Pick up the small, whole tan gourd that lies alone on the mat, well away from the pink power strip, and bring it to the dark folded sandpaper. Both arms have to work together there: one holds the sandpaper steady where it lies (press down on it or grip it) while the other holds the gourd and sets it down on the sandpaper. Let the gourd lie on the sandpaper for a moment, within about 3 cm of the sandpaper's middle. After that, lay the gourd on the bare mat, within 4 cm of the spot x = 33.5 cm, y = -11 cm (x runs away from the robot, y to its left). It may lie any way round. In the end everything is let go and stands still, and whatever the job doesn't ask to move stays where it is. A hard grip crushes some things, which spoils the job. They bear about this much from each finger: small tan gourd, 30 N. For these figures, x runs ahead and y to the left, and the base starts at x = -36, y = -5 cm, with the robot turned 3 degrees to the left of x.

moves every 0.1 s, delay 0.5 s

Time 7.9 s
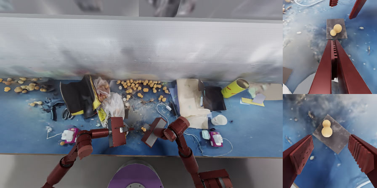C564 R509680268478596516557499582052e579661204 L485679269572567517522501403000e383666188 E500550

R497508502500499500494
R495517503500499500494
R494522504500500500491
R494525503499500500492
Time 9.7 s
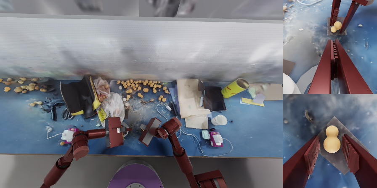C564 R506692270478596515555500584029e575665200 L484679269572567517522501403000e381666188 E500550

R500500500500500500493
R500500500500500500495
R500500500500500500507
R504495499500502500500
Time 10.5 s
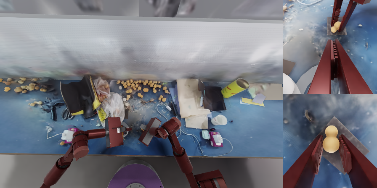C564 R506692270478596515555500584022e575665200 L484679269572567517522501403000e382666188 E500550

R510511505500512500500 L540529506499497502500
R498513504500509500500 L521520503
R491508503500506500500 L506508500
R493504501 L500505500
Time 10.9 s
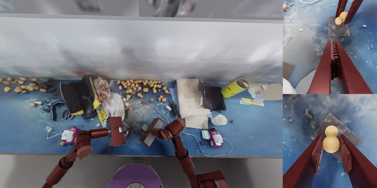C564 R513684268479596517564500577022e577665200 L493683271571567518524501403000e386666189 E500550

R498501500e493502496 L500505500
Re495502497 L500503500
Le496498502
Le496498502
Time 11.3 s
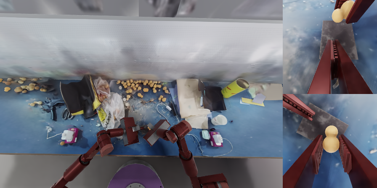C564 R516688270482596520575500567022e578667198 L504691272570569519526500403000e396666190 E500550

hold
hold
hold
R500502500 L500501500
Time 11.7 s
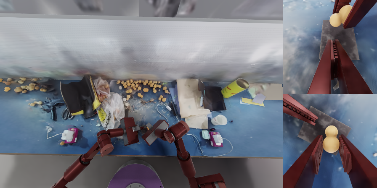C564 R515689270483596521575499566022e576667197 L504692272570568519526500404000e396666190 E500550

R500505500 L500502500
R500506500
R500506500
R500506500
R500505500
R500503500
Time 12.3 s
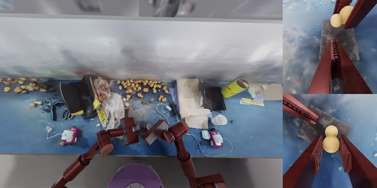C564 R515690270482596521575500566022e576668196 L504692272571568519526500404000e395666190 E500550

hold
hold
hold
R500501500
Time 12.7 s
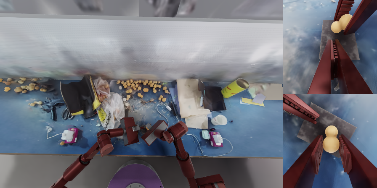C564 R514691270482596520575500566022e576668196 L504692272571568519526500404000e395666190 E500550

R500502500
hold
hold
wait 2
R500499500500500500515
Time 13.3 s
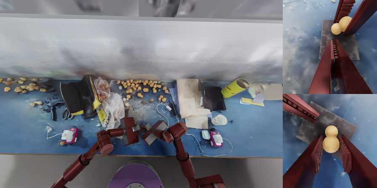C564 R514692270482596520575500566022e576669195 L504692272571568519526500404000e395666190 E500550

R500499500500500500515
R500500500500500500505
hold
hold
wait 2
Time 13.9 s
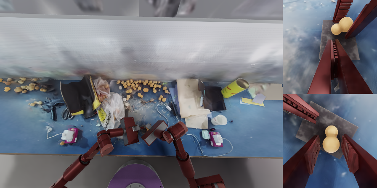C564 R514692270482596520575500566036e576669195 L504692272571568519526500404000e395666190 E500550

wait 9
R500499500500500500495
R500500500500500500495
R500500500500500500493
R500500500500500500493
R500500500500500500493
R500499500500500500493
R500499500500500500493
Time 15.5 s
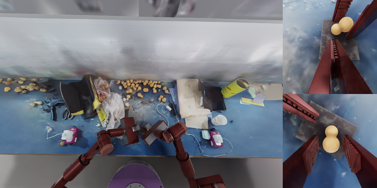C564 R514692270482596520575500566033e576669195 L504692272571568519526500404000e395666190 E500550

R500500500500500500493
R500500500500500500493
R500500500500500500495
R500500500500500500495
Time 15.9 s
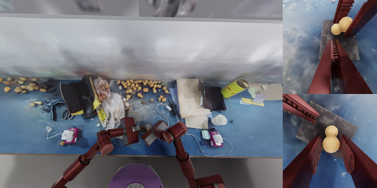C564 R514692270482596520575500566024e576669195 L504692272571568519526500404000e395666190 E500550

R499494501500500500507 L498494500
R499489502 L496487499
R496480513 L483476493
R494474524501501500500 L471466488
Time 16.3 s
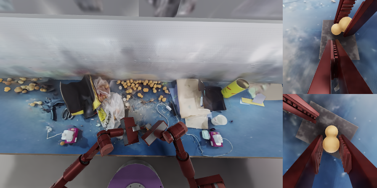C564 R514692270482596520575500566022e576668195 L504692272571568519526500404000e395666190 E500550

R489478538 L458466479501500500531
R486486548500501500500 L452467472501500500531
R485497552 L449473466500500500540
R484505551 L449475463500500500530
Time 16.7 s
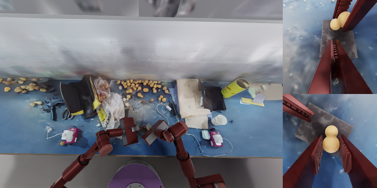C564 R515689272483597520575500566022e575665199 L501687270570569519526500403000e391666190 E500550

R488513538500501500500e479480512 L454481465500500500540
R491517527e481488505 L461485468500500500532
R494516513 L474491477499500500511
R498512504500501500500 L484495485
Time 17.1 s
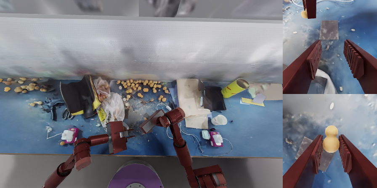C564 R509683291483596521576500565022e568655209 L483673259570569519526501403051e379668185 E500550

R499506501 L492498493
L498500499
hold
hold
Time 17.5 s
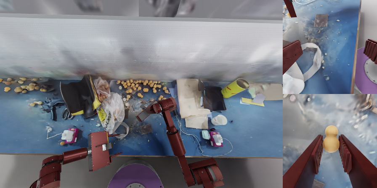C564 R505690303484597521577499564022e562648213 L467666245570569520526501403092e367670177 E500550

hold
R500503500
R500506500
R500506500
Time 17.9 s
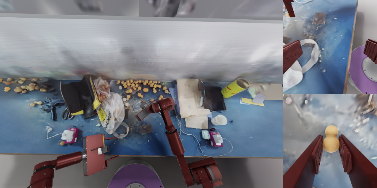C564 R504690303483596521577499564022e561648213 L465666243570569519526501403092e365670175 E500550

R500505500
R500503500500500500515
R501501500500500500515e495501497
R500500500500500500505e495501497
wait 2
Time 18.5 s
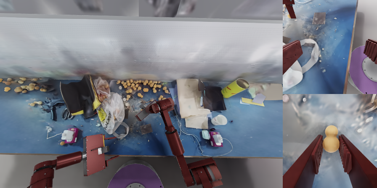C564 R504692303483596521577499564022e561649213 L465666243570569519526501403092e365670175 E500550

hold
R504476496
R507451492
R509441489501500500540
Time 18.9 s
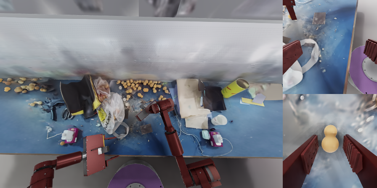C564 R504693303484596522577499564036e560648213 L465666243570569519526501403092e365670175 E500550

R512444486500500500540
R507468492500500500534
R502491499500500500516
R500500500500500500505
hold
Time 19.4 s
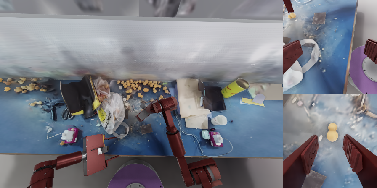C564 R506677300484596521577499564057e560646214 L465666243570569519526501403092e365670175 E500550

hold
hold
hold
hold
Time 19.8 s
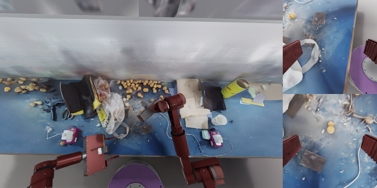C564 R508669298483596521577499564091e561644216 L465666243570569519526501403092e365670175 E500550

hold
hold
hold
hold
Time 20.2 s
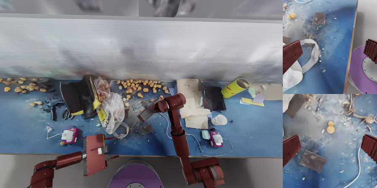C564 R508669298483596521577499564091e561644216 L465666243570569519526501403092e365670175 E500550

hold
hold
hold
hold
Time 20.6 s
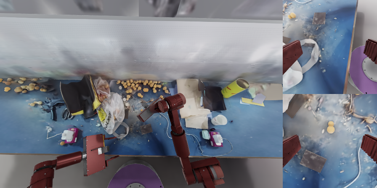C564 R508669298483596521577499564091e561644216 L465666243570569519526501403092e365670175 E500550

done
